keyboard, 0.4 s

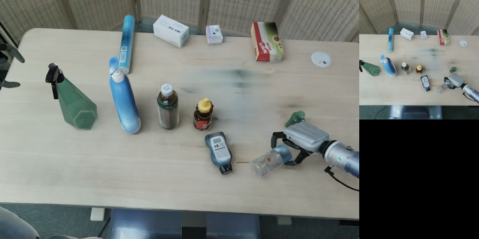R 297 777 289, -61 71 -36, -50 0 87, 49, tips -43 87 118, -60 129 133, -60 81 85, -71 68 75, -75 71 47. L -420 590 446, 69 71 12, -4 -14 99, 60, tips -10 83 127, 3 135 140, 8 93 80, 28 73 79, 50 83 86. Camera 848, 0 89 46, 100 0 0

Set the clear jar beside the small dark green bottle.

R> x49 L> z5
